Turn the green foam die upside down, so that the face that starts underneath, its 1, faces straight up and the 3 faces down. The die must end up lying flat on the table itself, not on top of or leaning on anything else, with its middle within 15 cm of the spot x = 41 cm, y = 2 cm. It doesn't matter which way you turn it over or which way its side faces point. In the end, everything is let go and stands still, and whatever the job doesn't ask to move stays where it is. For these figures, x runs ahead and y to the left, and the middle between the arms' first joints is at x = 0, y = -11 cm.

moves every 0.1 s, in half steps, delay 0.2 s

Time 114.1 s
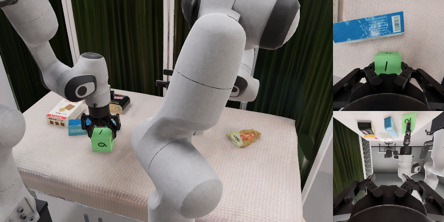C534 R495625489404500527473499404085e535539391 L442683474499600500600501498082e398531420

L505494507
L501476504
L498450500
L495434495
L492424490
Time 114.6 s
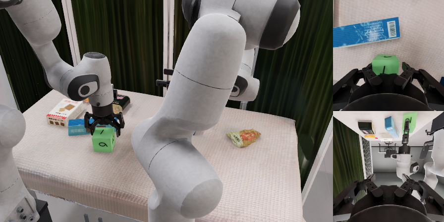C534 R495625490404500528472500404085e535539392 L444684477500600500600500498085e398532422

L488422487
L487430485
L487438481
L488448479
L488456477
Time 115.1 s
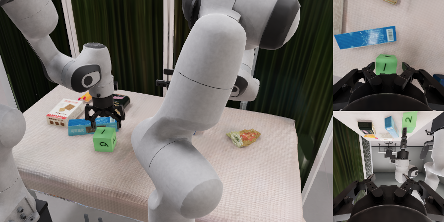C534 R495625490404500527473500404085e535539392 L445676479500600500600500499085e397530415

L489458475
L491458476
L491458476
L492462476
L495468475
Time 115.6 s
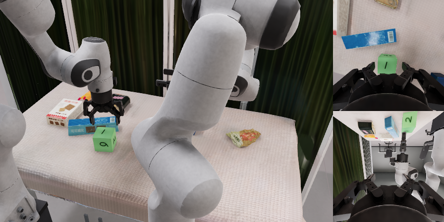C534 R495625490404500527473500404085e535539392 L444672479500600500600500499085e397529411

L495472475
L495476473
L495478473
L495478473
L496478479
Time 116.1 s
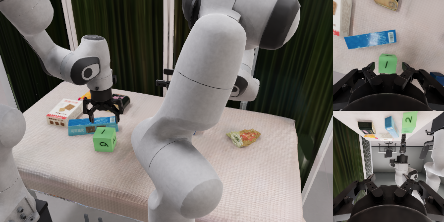C534 R495625490404500527473500404085e535539392 L444670479499600500600501499085e396528409

L494480487
L495484493
L496490497
hold
hold
